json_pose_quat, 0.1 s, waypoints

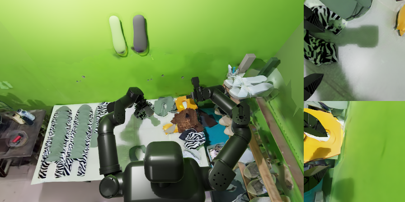R 634 -312 131, 50 -1 -86, 13 -99 8, 68. L 544 93 40, 0 -2 -100, -59 81 -2, 91. Camera -90 49 1233, 54 -3 -84, -6 -100 -1
{"right": {"position": [0.634, -0.312, 0.131], "rotation": [0.025, 0.963, 0.072, 0.259], "gripper": 0.068}, "left": {"position": [0.544, 0.093, 0.040], "rotation": [0.004, 0.309, -0.951, 0.011], "gripper": 0.091}}

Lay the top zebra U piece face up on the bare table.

{"right": {"position": [0.635, -0.313, 0.131], "rotation": [0.025, 0.963, 0.072, 0.260], "gripper": 0.069}, "left": {"position": [0.542, 0.089, 0.022], "rotation": [0.005, 0.313, -0.950, 0.013], "gripper": 0.063}}
